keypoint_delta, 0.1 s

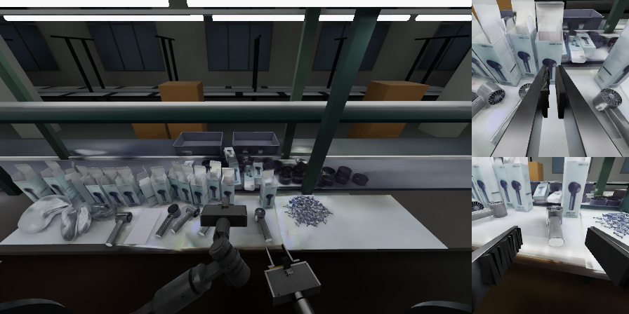R 163 684 343, -19 20 96, 98 0 20, 65. L -41 567 495, 1 43 90, 100 0 -1, 6. Base. Camera 778, 0 55 84, 100 0 0

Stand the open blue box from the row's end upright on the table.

R500500500505500501496500499 L500500500495500500504500500 B508501500
